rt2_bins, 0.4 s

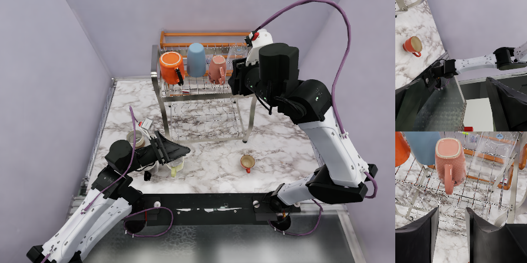R 311 -86 442, 88 30 -36, 33 -95 1, 35. L 137 87 286, 46 -88 -5, -27 -20 94, 87. Camera -113 42 855, 49 -1 -87, -1 -100 0

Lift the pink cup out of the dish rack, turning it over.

0 137 129 115 122 134 125 152 128 128 128 128 128 128 0
